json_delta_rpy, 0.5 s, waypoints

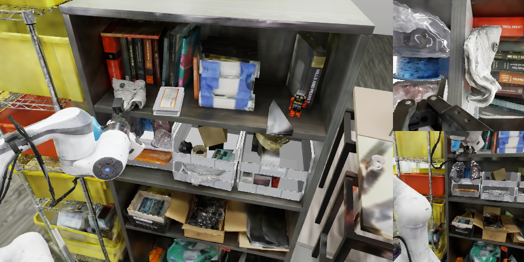R 451 147 414, 59 79 -16, 12 11 99, 89. Camera 67 -619 959, 55 57 -61, 71 -70 0

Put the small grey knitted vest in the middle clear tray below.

{"arm": {"position": {"x": 17.1, "y": 26.2, "z": -19.6}, "rotation": {"roll": 1.3, "pitch": -3.5, "yaw": -1.4}}}
